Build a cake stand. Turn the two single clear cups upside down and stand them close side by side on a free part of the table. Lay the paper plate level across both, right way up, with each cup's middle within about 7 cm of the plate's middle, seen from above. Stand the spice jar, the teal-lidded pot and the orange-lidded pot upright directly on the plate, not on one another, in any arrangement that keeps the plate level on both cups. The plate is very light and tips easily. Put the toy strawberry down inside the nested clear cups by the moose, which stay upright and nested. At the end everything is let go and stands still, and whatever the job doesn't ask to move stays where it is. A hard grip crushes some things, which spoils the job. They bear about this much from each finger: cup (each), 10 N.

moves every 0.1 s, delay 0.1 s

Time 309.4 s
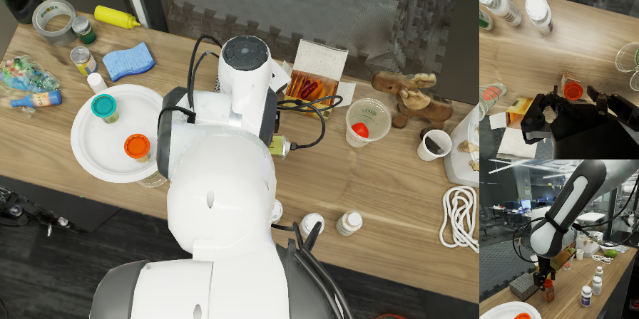C573 R500753342499600499400499510067e492617247

R500499501500500500460
R500498500500500500460
R500498499500500500460
R500499498500500500460
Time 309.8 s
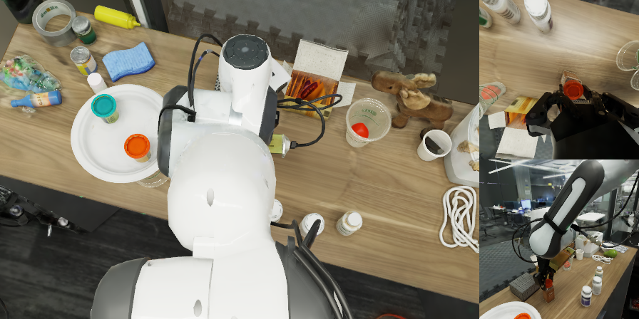C573 R500754342499600500400499510046e492617247

R500499498500500500460
R500499498500500500460
R500499498
R500499498
R500499498
R500499498
R500499498
R500499498
R500499498
R500499498
R500499498
R500499498
R500499498
hold
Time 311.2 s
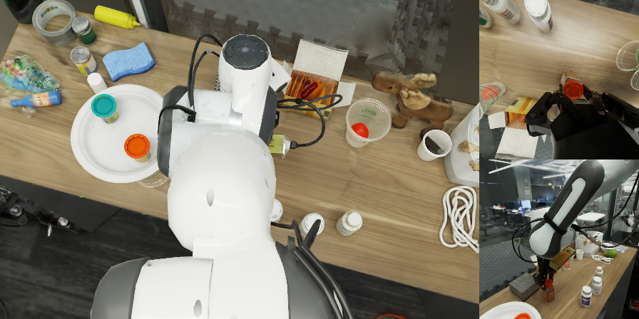C573 R500754342499600500400499510046e492617247

hold
hold
hold
hold
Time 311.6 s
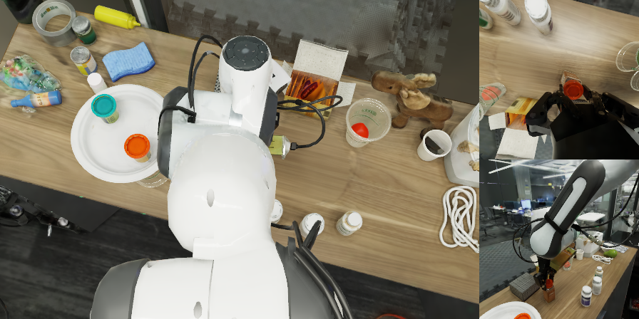C573 R500753342499600500400499510046e492616246

hold
R500475501
R500451501
R491432499499502500490
R484421494498504500490
R466426490497508499490
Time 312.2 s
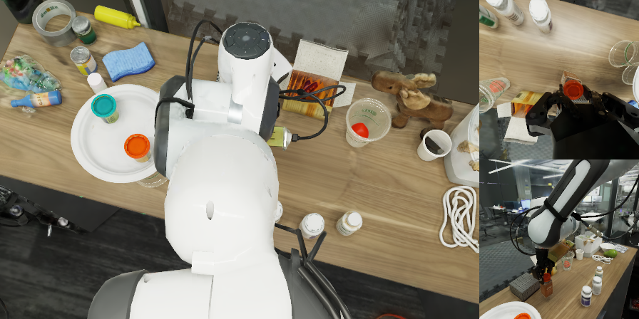C573 R498739344498600502401498510046e491611242

R452436488497512498490
R449454487497513498490
R453468488497513497490
R461476489497513496490
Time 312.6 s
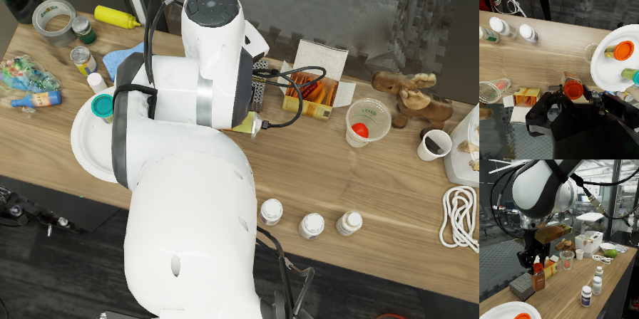C573 R481721343495600502402495519046e488603234

R478485492496511496490
R479484493497510496490
R478481495497511496490
R472476496497512495490
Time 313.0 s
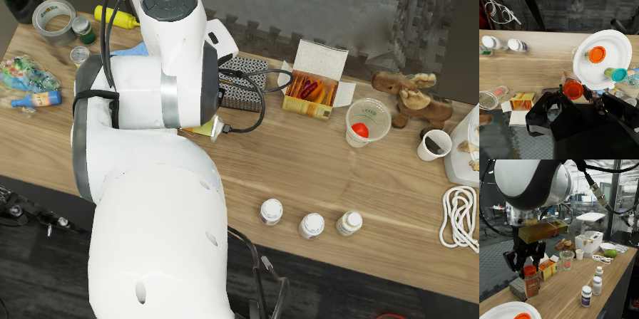C573 R471716340495600502404495528046e485601230

R476479498497510495490
R474477499498510495490
R473477500498511495490
R470475500498512495490
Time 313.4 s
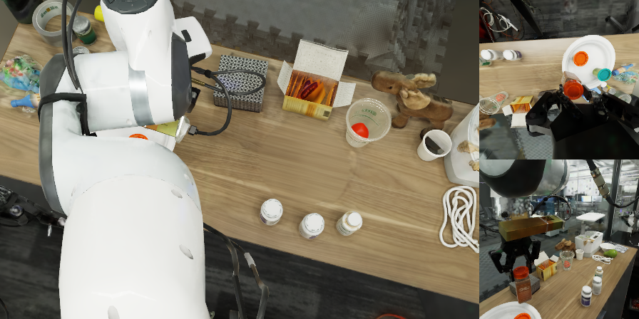C573 R460710339495600501407495536046e482600228

R476480501498510495490
R474479502498510495490
R473479502498511495490
R469477502498512495490
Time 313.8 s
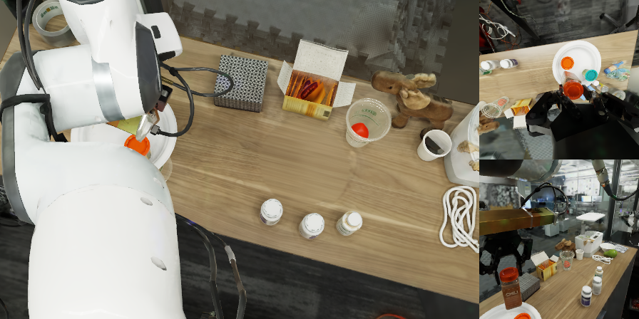C573 R450704338495600501410495543046e479599226

R465487502498512495490
R463498502498512495490
R474514503498510495490
R485526505498508495490
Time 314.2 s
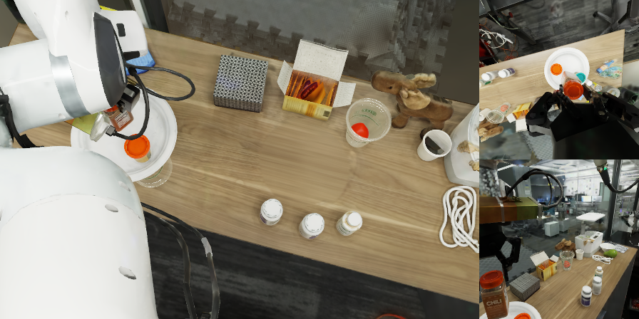C573 R438701336495600501414495551046e477600226

R495533508498506495490
R500534511499505496490
R501534512500504496490
R500533512501503497490
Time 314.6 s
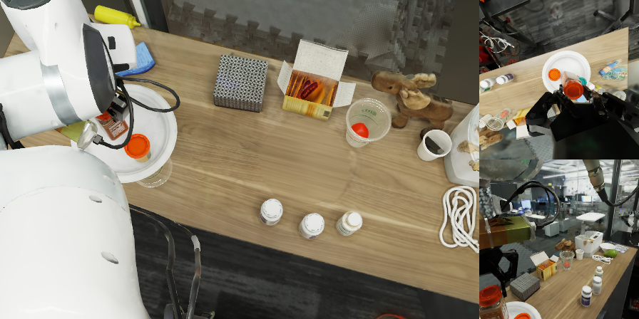C573 R437710336497600499416498554046e474603229

R500532510501503497490
R500530509501503498490
R500524507500503498490
R500520506500503498490
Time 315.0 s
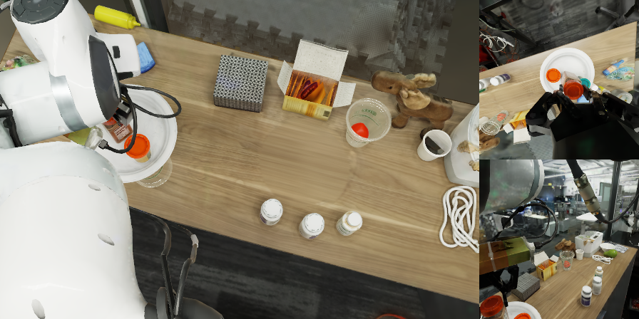C573 R437717337498600499416499554046e472605231

R499516506500503498490
R499514506
R499513506
R499512505
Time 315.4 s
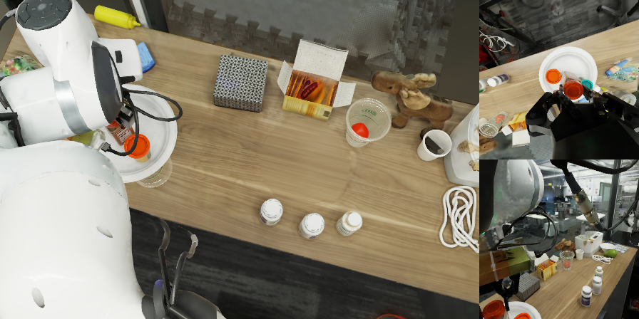C573 R438720337498600499416499554046e472606233

R499512505
R499512505
R499513505
R499513505
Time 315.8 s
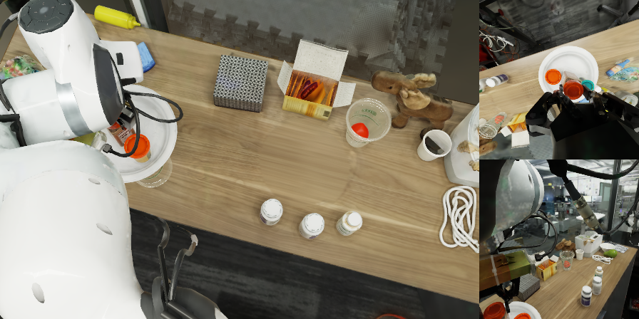C573 R438722337499600499416499554046e471607233

R498513505
R498511505
R498509505
R498507504
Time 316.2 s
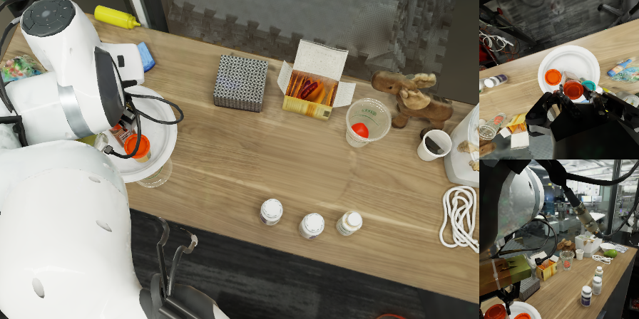C573 R438724337499600499416499554046e471608234

R498506504
R498505504
R499504504
R500502505
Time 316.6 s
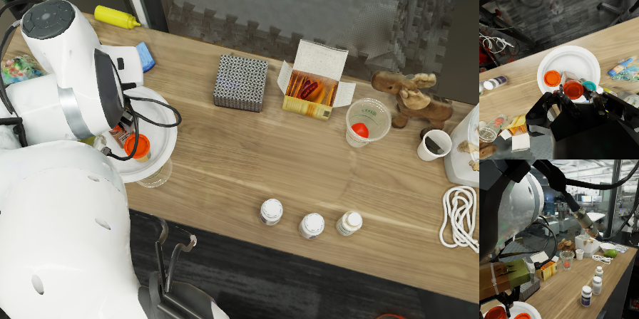C573 R437725337499600499417500556046e471608234

R501500505
R501498504
R501498502
hold
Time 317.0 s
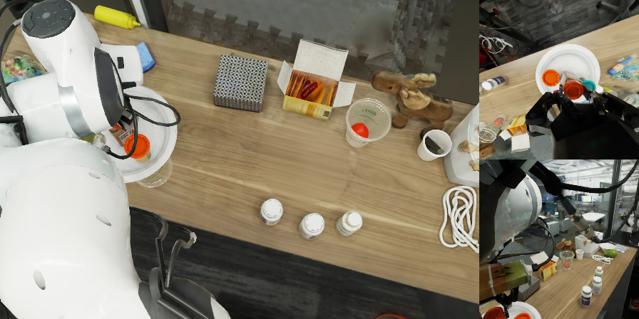C573 R437725339499600500417499556046e471609235

hold
R501500498
R501500498
R501500498
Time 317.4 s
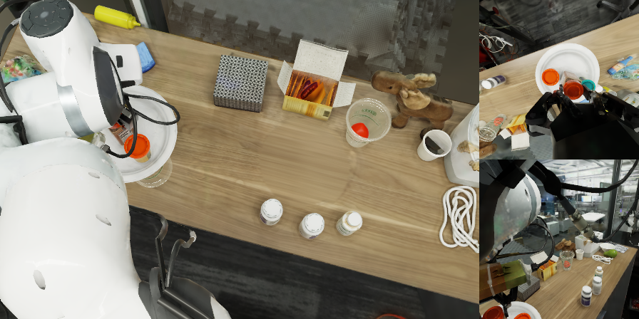C573 R437725339499600500417500556046e471609235

R501500498
R501500498
R501500498
hold
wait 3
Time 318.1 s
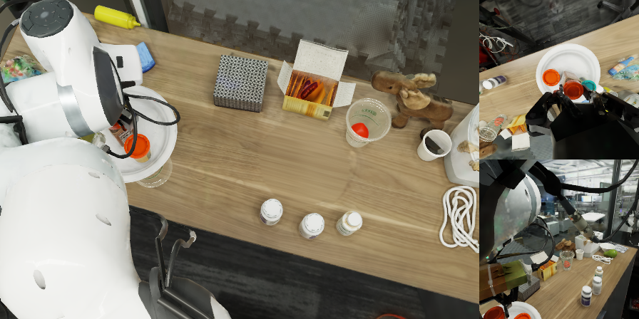C573 R437726338500600499417500556046e471609235

hold
R500499500500500500524
R500499500500500500524
R500499500500500500524
R500499500500500500518
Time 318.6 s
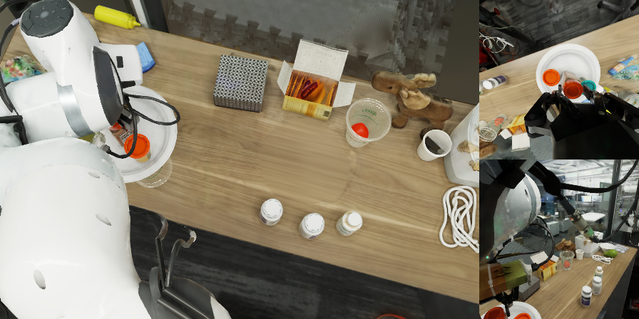C573 R437725338500600500417500556060e471609235

R501500499500500500510
hold
hold
hold
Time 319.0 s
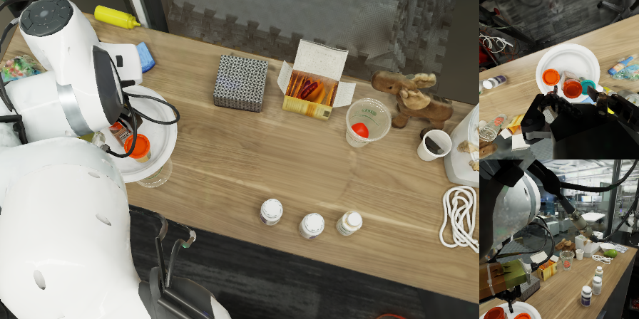C573 R437725339500600500417500556070e471609235

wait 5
R501476499500500500512
R501452499500500500512
R513446494500500500510
R525449490
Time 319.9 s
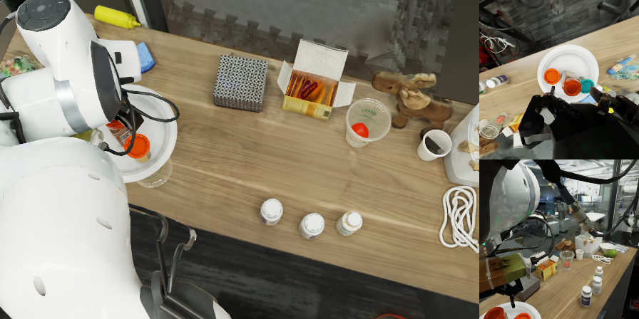C573 R438718338500600499417500556081e472607233

R535461486
R542480481
R546493478
R547500476
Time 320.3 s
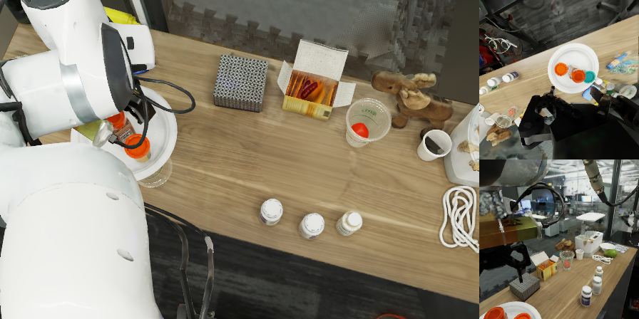C573 R449708335500600499418501558082e477601227

R536501481501497501500
R535500483502497502500
R535500483503497502500
R540500482504497501500
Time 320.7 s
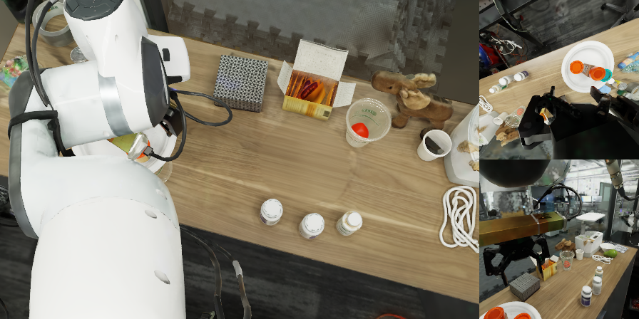C573 R461709330500600497418502558082e482597223

R533499486504497501500
R534499485504497501500
R536499485503497502500
R541499484503497501500
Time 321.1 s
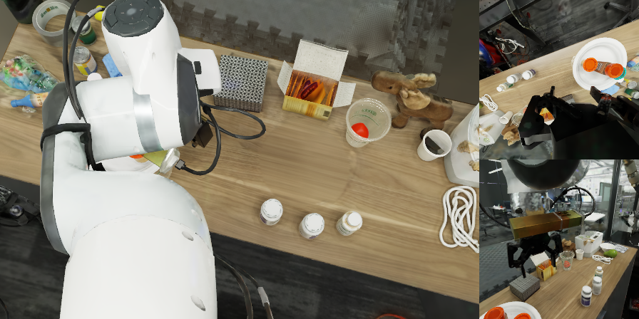C573 R472710325500600497418502557081e486594218

R534499487503497501500
R535499487504498501500
R536499486504498501500
R539499486504497501500
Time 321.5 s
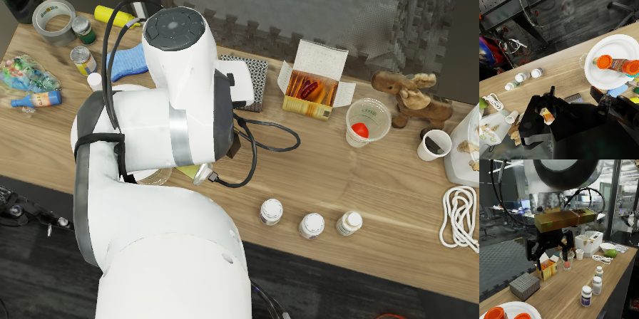C573 R483710320500600496418502558081e490592215

R533499488504497501500
R530498490504497501500
R525498492504497501500
R522498493504497501500
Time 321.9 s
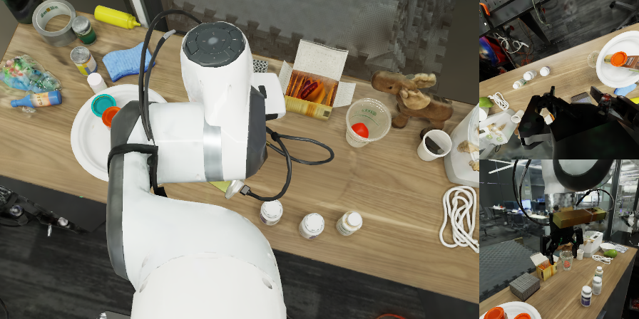C573 R493710316500600496418502557081e493590211

R520498495504498501500
R517498497504498501500
R514498498504498501500
R511498499504497500500
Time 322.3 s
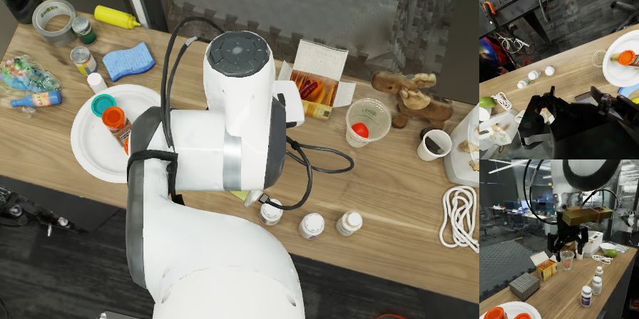C573 R499710313499600497418501558081e495589209

R510499500504497500500
R510499500504497500500
R511498501504498500500
R510498502504498500500
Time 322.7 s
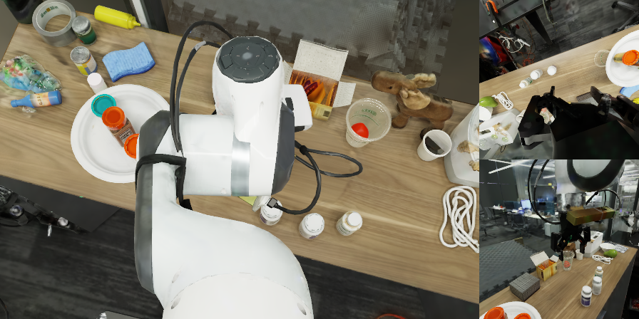C573 R501711312500600497418502557081e495589208

R507497503504498501500
R504498503504498501500
R502498504503498501500
R501498504503498501500
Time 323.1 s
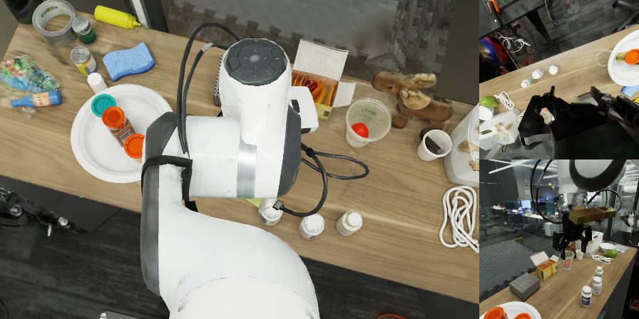C573 R503711312500600497418502557081e496589208

R501498505503498501500
R501498504503498501500
R500499502
hold
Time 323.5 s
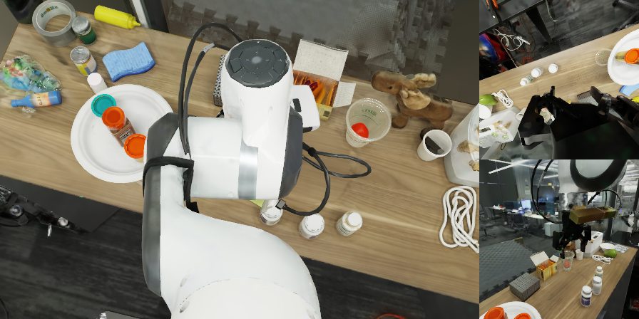C573 R503710313500600499417500556081e496589207

hold
hold
hold
hold
